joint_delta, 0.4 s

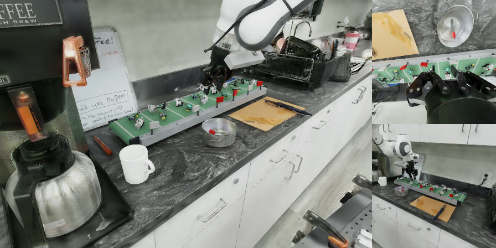R joints -14 13 30 -119 -17 147 23, 625 165 148, 29 1 -96, -5 100 0, 54. Camera 46 625 425, 75 -45 -49, -52 -86 -1

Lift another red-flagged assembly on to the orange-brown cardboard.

R572655397685387485655499
